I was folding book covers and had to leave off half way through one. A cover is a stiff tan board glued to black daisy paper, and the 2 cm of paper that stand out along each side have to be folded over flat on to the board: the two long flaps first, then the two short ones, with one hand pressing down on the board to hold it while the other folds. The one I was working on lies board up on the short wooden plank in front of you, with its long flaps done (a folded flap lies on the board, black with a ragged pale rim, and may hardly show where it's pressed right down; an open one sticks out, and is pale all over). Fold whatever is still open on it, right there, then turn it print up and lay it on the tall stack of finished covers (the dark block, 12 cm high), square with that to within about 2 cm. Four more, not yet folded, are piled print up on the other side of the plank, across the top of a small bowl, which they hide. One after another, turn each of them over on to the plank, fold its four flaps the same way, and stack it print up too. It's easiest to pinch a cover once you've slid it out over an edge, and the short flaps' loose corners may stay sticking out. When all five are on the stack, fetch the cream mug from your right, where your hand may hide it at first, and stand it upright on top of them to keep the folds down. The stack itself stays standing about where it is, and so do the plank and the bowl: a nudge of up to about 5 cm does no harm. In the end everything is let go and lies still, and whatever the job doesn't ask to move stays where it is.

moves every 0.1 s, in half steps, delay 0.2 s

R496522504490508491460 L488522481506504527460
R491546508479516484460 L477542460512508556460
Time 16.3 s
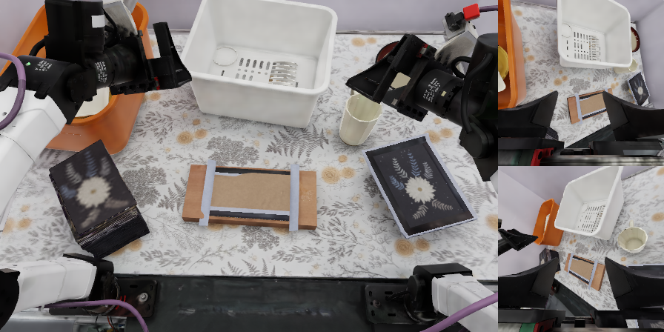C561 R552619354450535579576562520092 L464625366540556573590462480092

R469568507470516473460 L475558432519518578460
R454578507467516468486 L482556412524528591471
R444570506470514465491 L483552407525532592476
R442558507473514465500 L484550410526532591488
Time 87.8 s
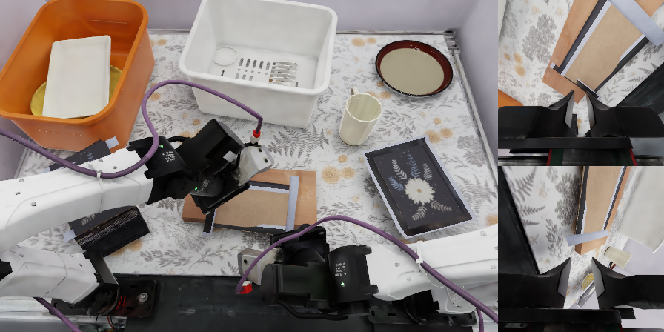C561 R526674304474568569486427567039 L489669327529591530552511415025

R461550505522486509500 L544554510484492491500
R475536540510494509500 L518550495491498492500
R478508561510496507500 L511542491491498492500
R476488557509498511500 L511528491493500493500
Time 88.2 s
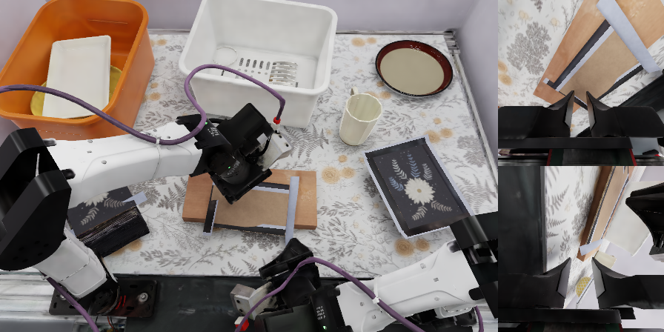C561 R523682302470559575476419554039 L494676330525594523557505418025

R477484547508498509500 L512518492493500493500
R482484532506498508500 L509514492493502493500
R486486525505498507500 L509510492493502493500
R493488520505500507500 L508512491491502495500
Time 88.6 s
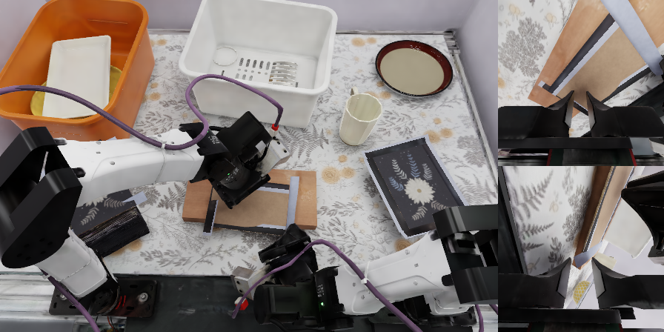C561 R522683311471557577477418552039 L494679330525594523557505418025

R497490516505502507500 L508512491491502495500
R496490510505502507500 L508510491491502495500
R493490507503502508500 L508510491490502496500
R493490505503500505500 L507508490490502496500
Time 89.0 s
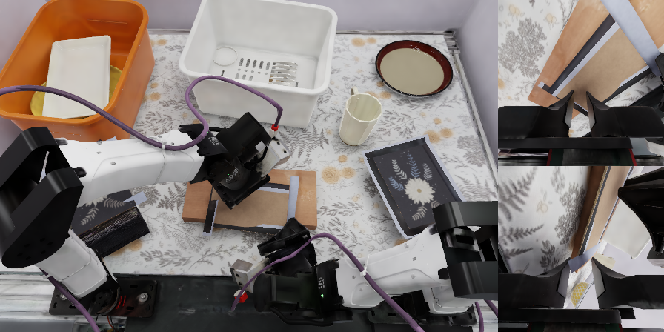C561 R523683313472557577478418552039 L494680330526594523557505418025

R493490505503500505500 L509508490491502495500
R495490503503500505500 L509504490491502495500
R495490503503500505500 L508504491493502496500
R495492503503500505500 L505504494
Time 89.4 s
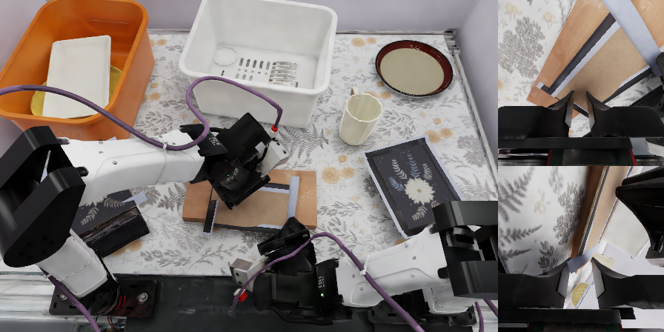C561 R522682313471557577478418552039 L495680329526594522557503418025

R497492503503502505500 L503502497
R499492504
R500494503
R500494503 L501496501
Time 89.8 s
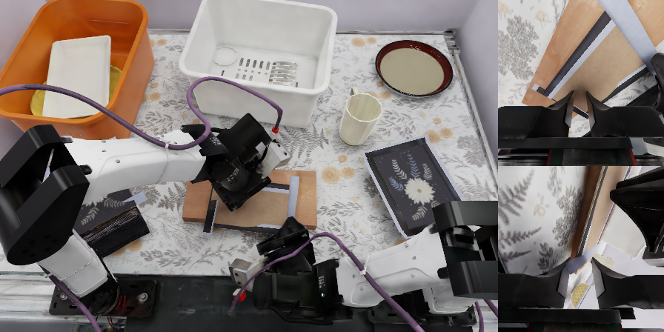C561 R522682313470556577479417552039 L495681328527594519556500417025

R501496501
R503496503
R503496503 L501496501
L501496501
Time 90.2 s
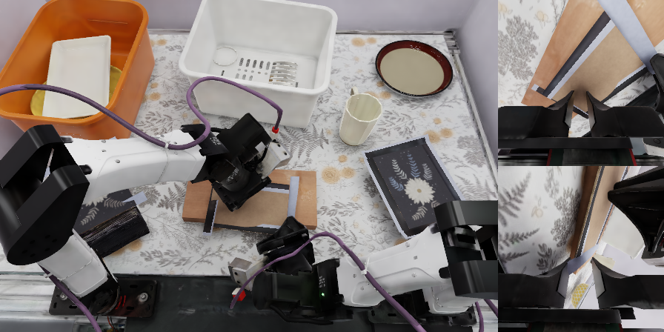C561 R521682313470555578480417551039 L495681328527594519556500417025

hold
hold
L500498503
hold
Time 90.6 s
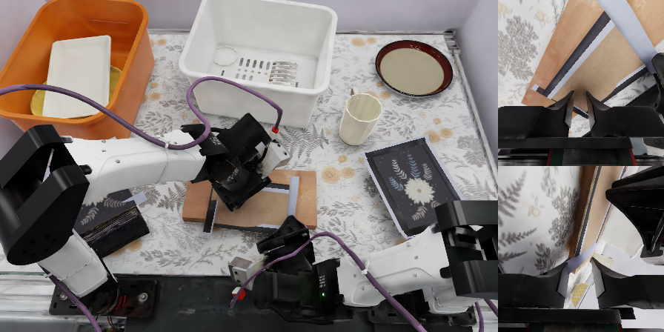C561 R522681314470555578480416551039 L495681328527594519556500417025

R503486497500500497500 L504506504
R505468497500502494500 L507516507504500498500
R496456499498498496500 L504522504
R480448501499496499500 L500526503500500500500
R458462514499494504500 L494526497
R439474526499494507500 L491526495
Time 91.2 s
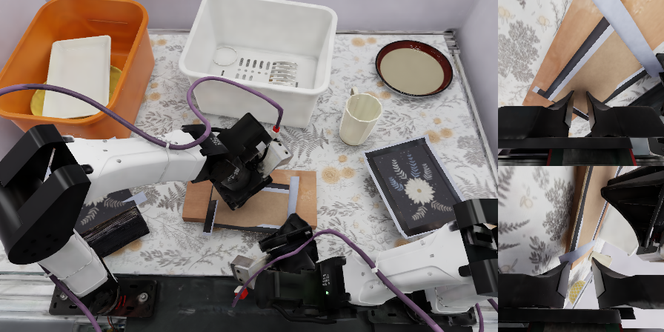C561 R523677314471555578480416551039 L496681329529594520556500417025

R434488532497494506500 L491526492
R428498530497494506500 L490528493
R432512519495494506500 L490530493
R438520512495494506500 L490530493
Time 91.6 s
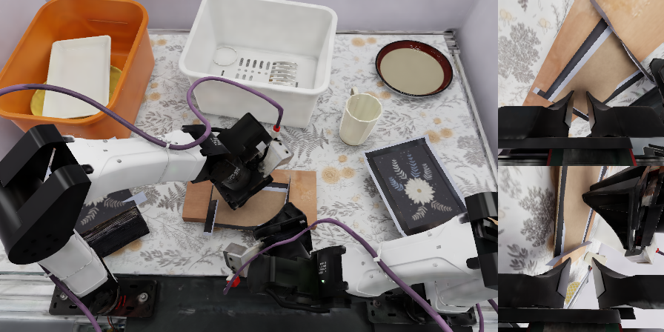C561 R518674319472553580482415549039 L497681330529593520556500417025

R469536502493494499500 L490526493497500506500
R497546495492494491500 L490522493497500506500
R495500493493498499500 L485518489496500507500
R493454493493502507500 L481514485493498510500
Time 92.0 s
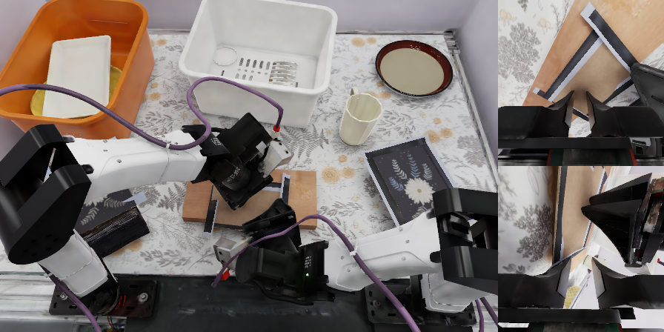C561 R515677321473553580481415549039 L497681330529593520556500417025

R480454466496506531500 L476484482492498509500
R461462438498512560500 L473454476491498510500
R448486414498508565500 L464424444488500508500
R443506401496504561500 L467392417489504501500
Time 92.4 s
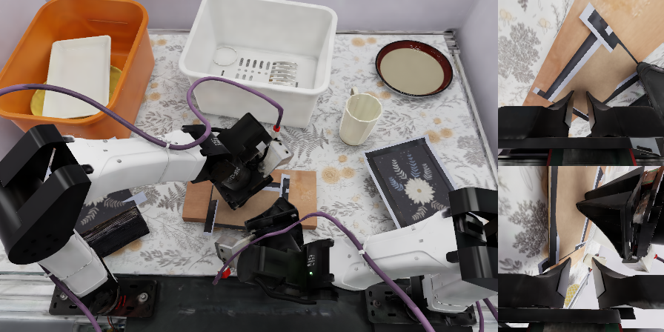C561 R515671319470550581491414550039 L495681328527595518556500417025

R451536426497498543500 L460376389493506493500
R456562450496494526500 L451378365491508492500
R467566495498492509500 L451378360491510486500
R477554525497492500500 L450380361491508484500
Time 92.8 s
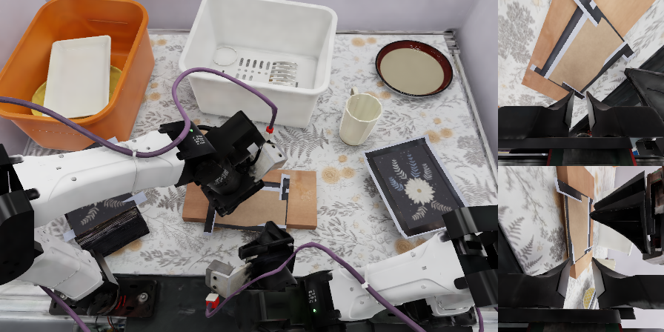C561 R507674306457543580508414551039 L491665317530594517554498416025

R482528541499492499500 L446384363490510481500
R484514545497494500500 L449384365490510478500
R488512532496494499500 L449386371490510475500
R493516523496494496500 L449390374489510474500
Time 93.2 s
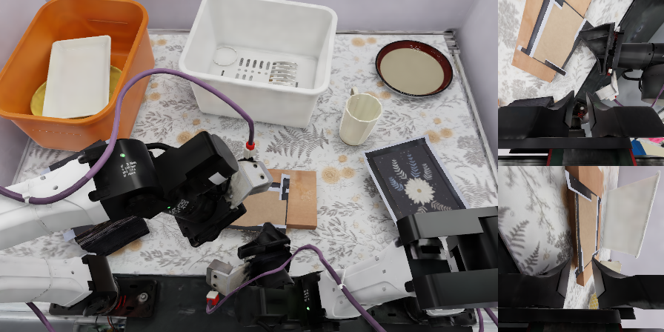C561 R508680312459542581509413549039 L485647297543589514545492411025

R492518509494494495500 L452398382486514471500
R492520500494492495500 L457404389483516471500
R488518495494492497500 L465414404481516473500
R488518492494492497500 L472422414482518476500
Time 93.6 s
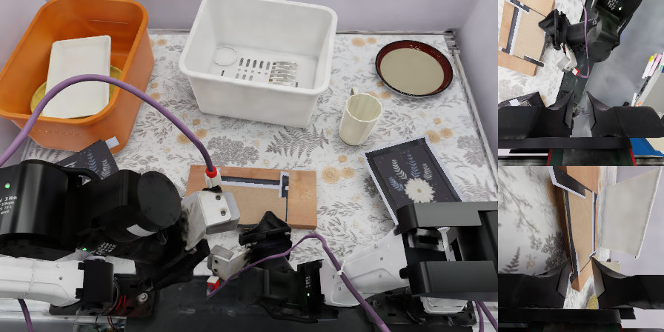C561 R509679316461542582509413549039 L479630276560580501529480407025

R488518492494492497500 L476436433483518480500
R490520493494492497500 L479444449488518481500
R490518493494492497500 L486458474491508486500
R493512496497494497500 L492472488495502490500
